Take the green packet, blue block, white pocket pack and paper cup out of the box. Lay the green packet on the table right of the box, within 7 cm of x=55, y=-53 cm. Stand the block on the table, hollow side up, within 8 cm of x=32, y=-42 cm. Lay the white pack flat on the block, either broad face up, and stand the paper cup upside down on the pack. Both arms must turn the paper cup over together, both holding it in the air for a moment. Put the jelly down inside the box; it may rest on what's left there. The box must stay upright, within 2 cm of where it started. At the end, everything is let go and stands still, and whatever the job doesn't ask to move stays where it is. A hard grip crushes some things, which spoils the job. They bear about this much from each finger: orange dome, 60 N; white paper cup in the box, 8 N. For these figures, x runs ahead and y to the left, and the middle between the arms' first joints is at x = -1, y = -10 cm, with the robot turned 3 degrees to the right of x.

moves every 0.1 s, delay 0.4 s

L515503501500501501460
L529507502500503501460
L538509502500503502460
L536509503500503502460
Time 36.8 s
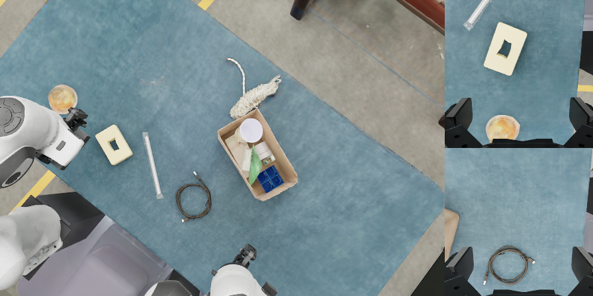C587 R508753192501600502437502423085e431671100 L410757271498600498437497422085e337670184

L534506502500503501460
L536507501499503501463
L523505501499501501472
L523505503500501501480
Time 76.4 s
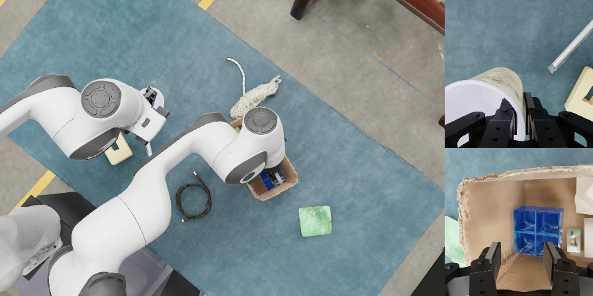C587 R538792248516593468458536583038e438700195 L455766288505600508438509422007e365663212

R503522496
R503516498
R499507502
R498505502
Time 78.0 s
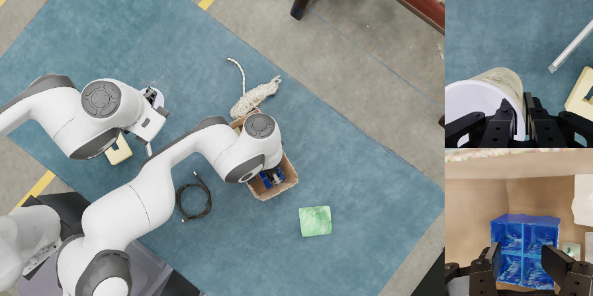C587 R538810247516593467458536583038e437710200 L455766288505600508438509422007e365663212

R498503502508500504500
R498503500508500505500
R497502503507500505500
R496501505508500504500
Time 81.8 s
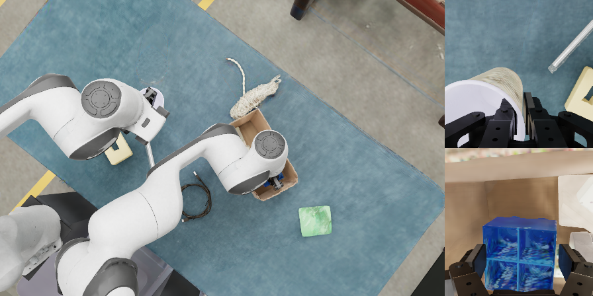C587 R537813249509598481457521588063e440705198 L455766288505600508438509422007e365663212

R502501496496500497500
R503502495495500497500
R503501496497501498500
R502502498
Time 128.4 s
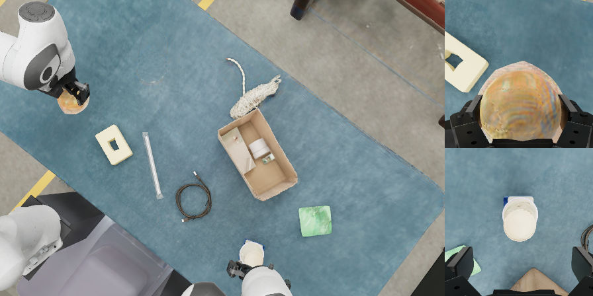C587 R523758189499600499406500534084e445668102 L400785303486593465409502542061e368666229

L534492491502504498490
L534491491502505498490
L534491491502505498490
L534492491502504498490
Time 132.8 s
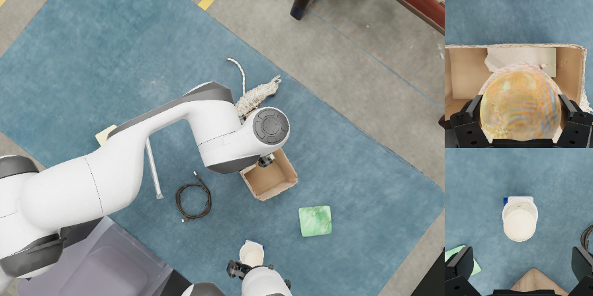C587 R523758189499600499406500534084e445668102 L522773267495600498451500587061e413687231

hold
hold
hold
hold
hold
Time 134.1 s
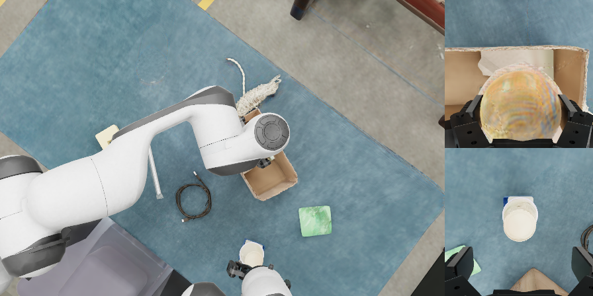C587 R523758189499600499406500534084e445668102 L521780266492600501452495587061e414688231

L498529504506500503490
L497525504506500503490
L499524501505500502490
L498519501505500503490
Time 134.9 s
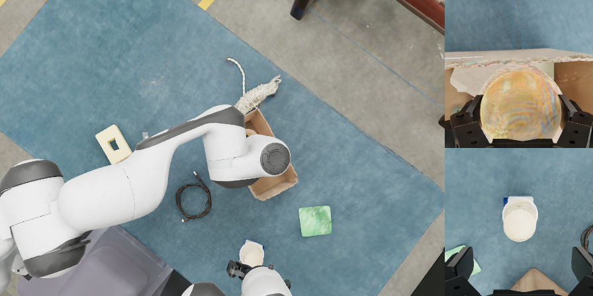C587 R523758189499600499406500534084e445668102 L519802267484597516453479585061e420695229

L500510501
L500508501
L500510501
L500513501
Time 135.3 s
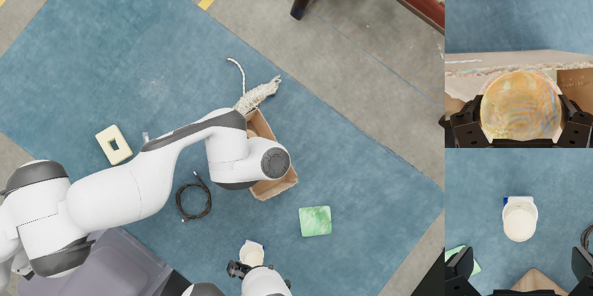C587 R523758189499600499406500534084e445668102 L518806267484597517453477585061e422696229

L500515501
L500517501
L501507502
L500499502502500500519
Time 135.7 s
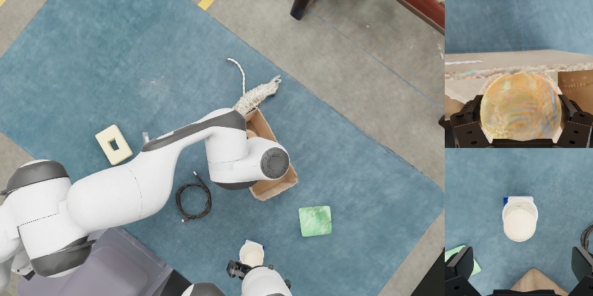C587 R523758189499600499406500534084e445668102 L519806267484597517453477585061e422697229

L499500501501500501519
L499500501501500501519
L500500501501499500513
L500501501501500500505
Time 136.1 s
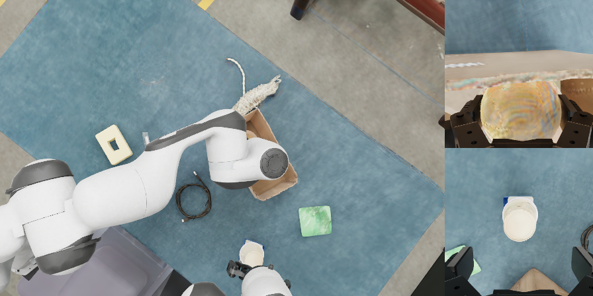C587 R523758189499600499406500534084e445668102 L519811267484597517453477585061e423699229

hold
hold
hold
hold
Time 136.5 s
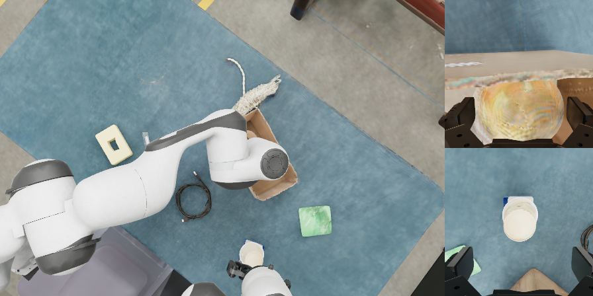C587 R523758189499600499406500534084e445668102 L519811268484597518452476585080e423699229

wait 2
L500489500
L500477500
L499467500
L498466499498500500500
L501464499494500498500
L503459500492500496500
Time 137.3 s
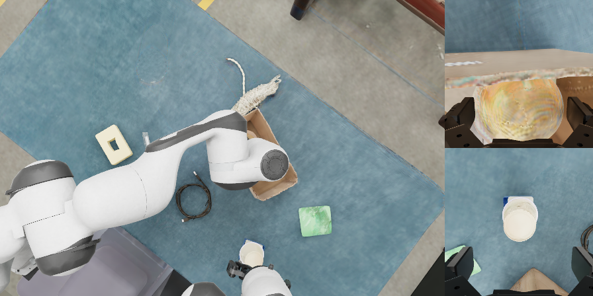C587 R523758189499600499406500534084e445668102 L519809268484597519453476585080e423698229

L503450502490500495500
L503448499488500494500
L504457498489500495500
L503465501491500496500
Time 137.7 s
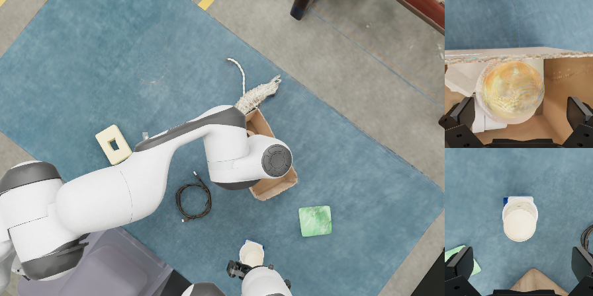C587 R523758189499600499406500534084e445668102 L520794268486598515452481586080e419692229

L501484499495501498500
L500495498
L498501498
hold
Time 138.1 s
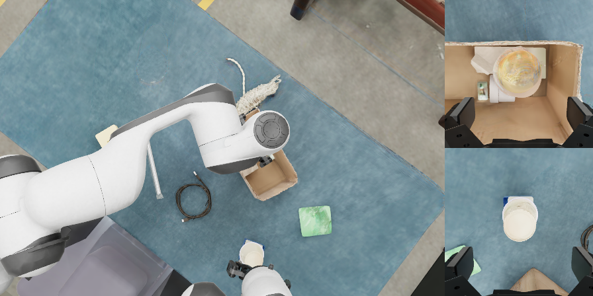C587 R523758189499600499406500534084e445668102 L521774268494600500451497587080e413687231

hold
hold
hold
hold
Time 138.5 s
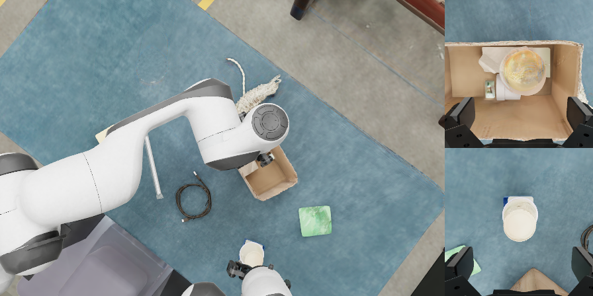C587 R523758189499600499406500534084e445668102 L522772268496600497451500587080e412687232

hold
hold
hold
hold
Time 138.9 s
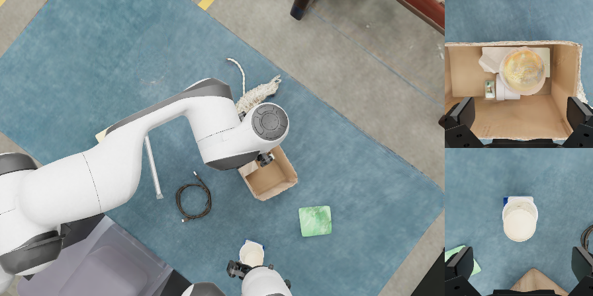C587 R523758189499600499406500534084e445668102 L522772268496600497451500587080e412687232

hold
hold
hold
hold
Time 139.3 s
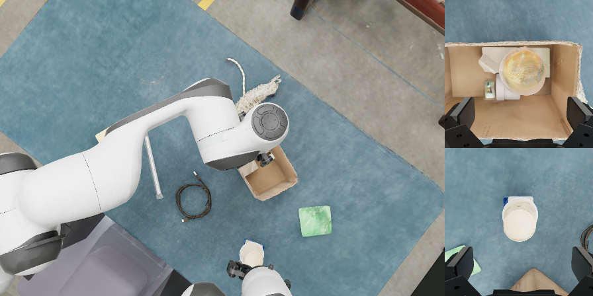C587 R523758189499600499406500534084e445668102 L521772268496600497451500587080e412687232

hold
hold
hold
hold
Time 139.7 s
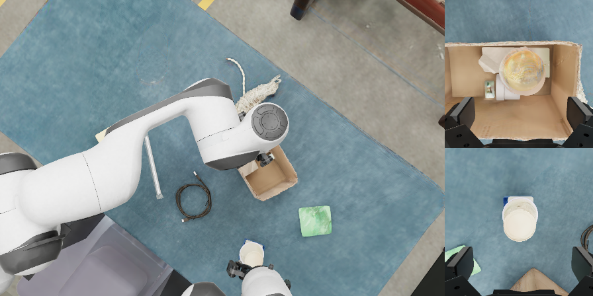C587 R523758189499600499406500534084e445668102 L521772268495600497451500587080e412687232

done
